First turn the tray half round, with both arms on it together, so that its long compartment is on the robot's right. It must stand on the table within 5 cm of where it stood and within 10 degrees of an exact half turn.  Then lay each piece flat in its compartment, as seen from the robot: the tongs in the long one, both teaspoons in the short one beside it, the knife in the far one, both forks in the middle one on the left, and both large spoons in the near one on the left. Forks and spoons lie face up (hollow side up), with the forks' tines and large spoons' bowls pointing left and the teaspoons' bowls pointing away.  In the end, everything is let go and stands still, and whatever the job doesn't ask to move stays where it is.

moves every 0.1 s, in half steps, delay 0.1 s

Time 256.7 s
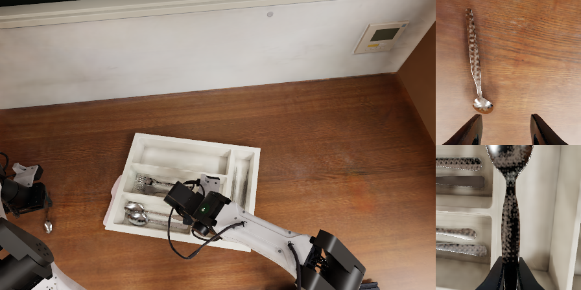C563 R484708299490595528598514489009 L364711304505600501598495521038

R512516497496512494491 L454496493495500512500
R512514497496512496491 L460494493497498512500
R512512497496510498491 L464492494497498510500
R512512497496510498491 L466492494499496510500
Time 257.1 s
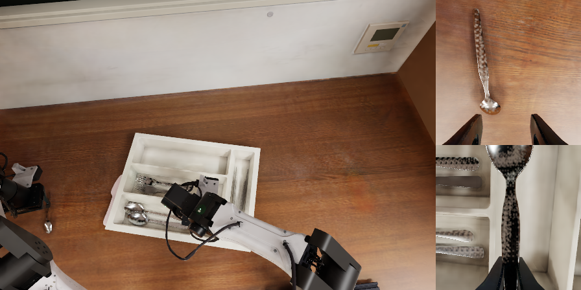C563 R483709299492595529599512489009 L362712304504600500598496520038

R512512495494510498491 L466490494499496510500
R512512495494510498491 L466492494499496510500
R510512497496508498491 L470492496499496508500
R508510499496506498491 L482496497
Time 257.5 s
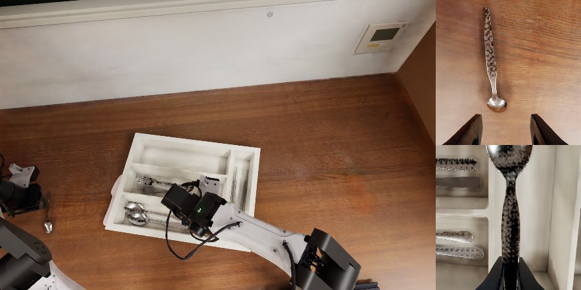C563 R484709299493595529598512487009 L359711303502600499598499521038

R508508499 L492500499
R506506498
R504502498
hold
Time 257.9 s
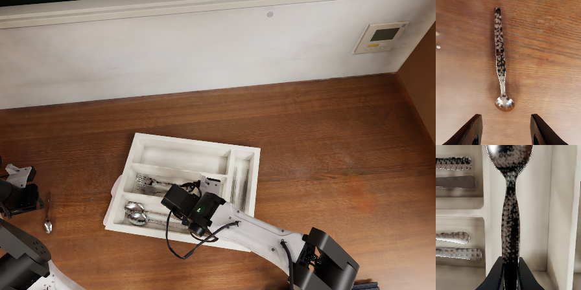C563 R484710298494596528598511485009 L358711303500600499598500522038

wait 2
R504524498500500500507 L500522498500496500500
R506548498 L498544494500494500500
R510568499 L501568490498492498500
R510572501 L511580481494490494500
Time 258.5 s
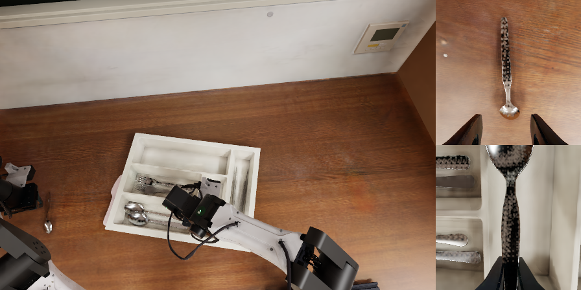C563 R484713298493596529598512485010 L356713304497600501598502522038

R510562503 L513576481494490494500
R510552505 L513564483494492494500
R508542505 L513552485494494494500
R508538503 L511546487496494496500
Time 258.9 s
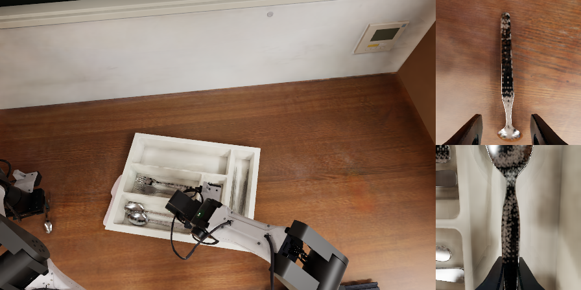C563 R484722299494596528598511484010 L356723303498600500597502524038

R508532503 L513540487496494496500
R506528502 L513536485496494496500
R504524504 L513534485496496496500
R504524504 L515534485496496494500
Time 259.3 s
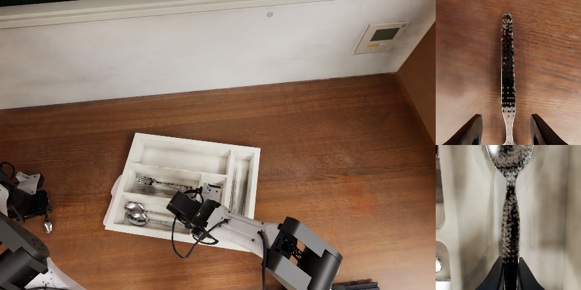C563 R484726299494596528598511483010 L356727304498600501597502525038

R506518504 L513534487494496494500
R506514502 L509534491494496496500
R506510500 L509528493496496496495
R506510500 L509518493498496498495
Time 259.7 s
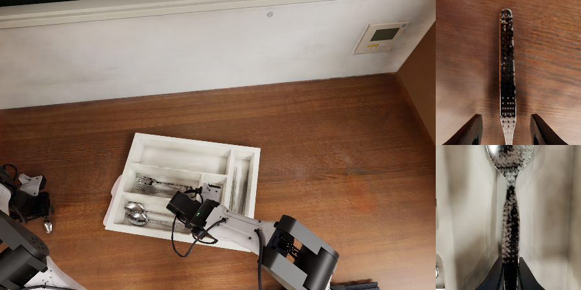C563 R484728300495596528598510483010 L356730303499600499597501525037

R506508500 L508512495498496498494
R506508500 L509510493498496498494
R506508500 L509510493498496498494
R502506500 L509510493498496498494
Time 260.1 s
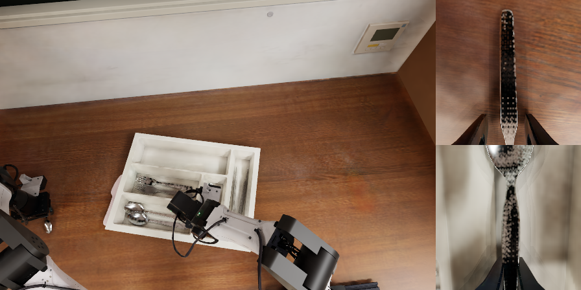C563 R484728300495596528598510484010 L356730303499600499597501525029

R500504498 L509510493498496498494
L511510493498498498494
L511510493498498496494
L511510493498500496494
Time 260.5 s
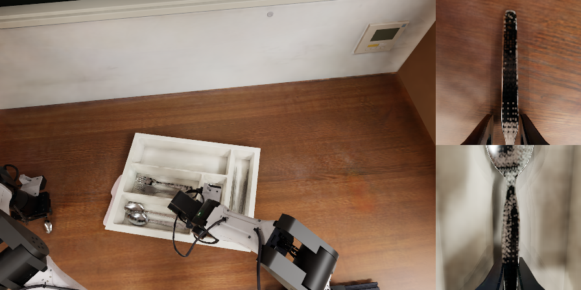C563 R485729300495596528598510484010 L356731303499600500596501526020

L509508493496500496494
L509508493496500498494
L509508493496500496495
L509508493498500496495
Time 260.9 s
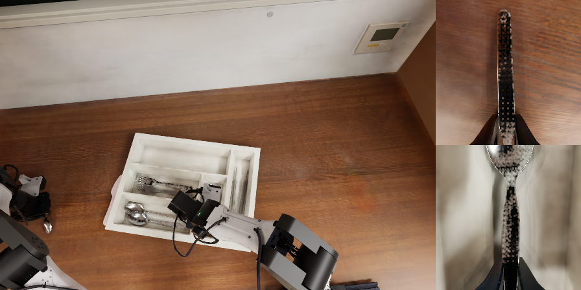C563 R485729300495596528598510485010 L355731303498600499596502527012

L508508495498500496495
L508508495498500496495
L510508495498502496495
L510508495498502496495
